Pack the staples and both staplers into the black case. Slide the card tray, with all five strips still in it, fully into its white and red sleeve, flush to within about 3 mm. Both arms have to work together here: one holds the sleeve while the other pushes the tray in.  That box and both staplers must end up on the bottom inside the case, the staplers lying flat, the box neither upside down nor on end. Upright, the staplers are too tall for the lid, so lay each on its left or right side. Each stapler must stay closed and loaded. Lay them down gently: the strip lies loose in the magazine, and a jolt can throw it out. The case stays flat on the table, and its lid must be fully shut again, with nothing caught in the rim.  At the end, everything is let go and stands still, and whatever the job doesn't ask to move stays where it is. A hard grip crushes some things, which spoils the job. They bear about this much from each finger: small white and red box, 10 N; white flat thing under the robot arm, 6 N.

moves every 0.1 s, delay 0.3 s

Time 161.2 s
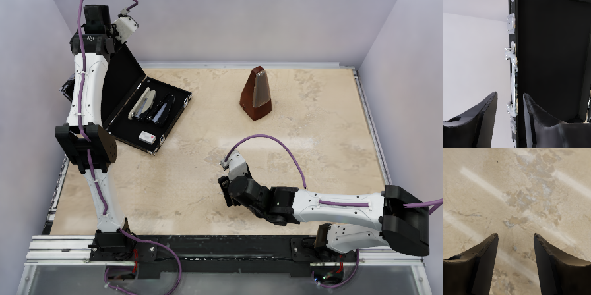C561 R503713337454557568583500556046 L398668433467560573563571470032

L499495497
L499497498
L499501498
L500504500
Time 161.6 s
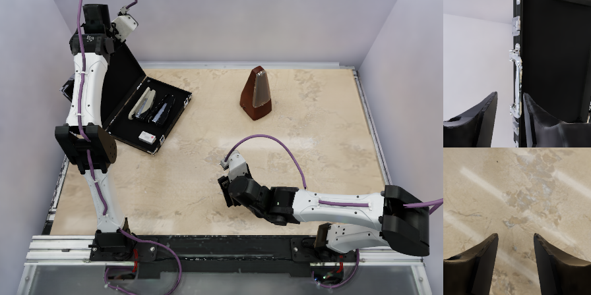C561 R503713337454557568583500556046 L398666434467558575563572472032

L500504500
L499502500
hold
hold
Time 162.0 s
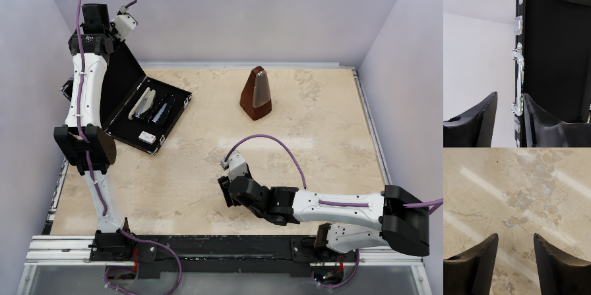C561 R503713337454557568583500556046 L398666433467558575563572472032

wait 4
L500507501
L500512501
L500511501
L501510500
L500501501
L500501501503500500500
L500501501503500500500
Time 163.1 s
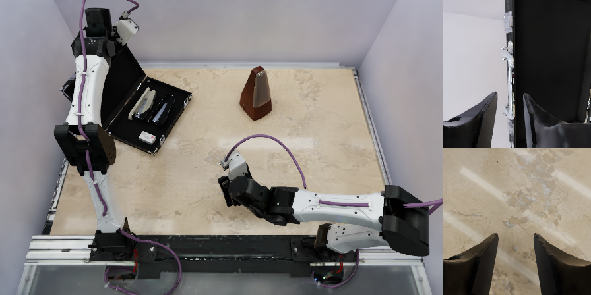C561 R503713337454557568583500556046 L398671433467560572563571469032

L500500501503500500500
L500501500503500500500
L500499500503500500500
L500496500503500500500
